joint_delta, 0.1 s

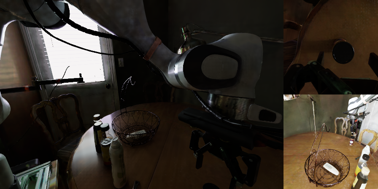R joints -12 22 -18 -107 -1 120 -28, 501 -306 167, -21 -4 -98, 1 100 -4, 78. Camera 233 -406 466, 51 82 -27, 84 -54 -5

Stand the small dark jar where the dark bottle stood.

R487523509532524486472499
